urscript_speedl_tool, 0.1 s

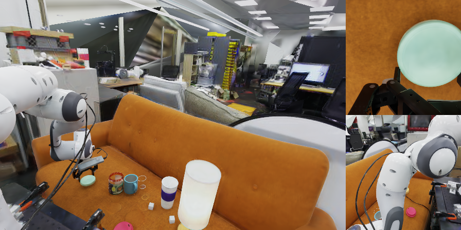R -495 779 869, -3 100 1, -69 -1 -73, 79. Camera 820, 2 34 94, 100 -7 0

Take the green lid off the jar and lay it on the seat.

speedl(in_tool([0.002, 0.002, 0.033, 0.00, 0.00, 0.00]), a=5)
rq_move(142)
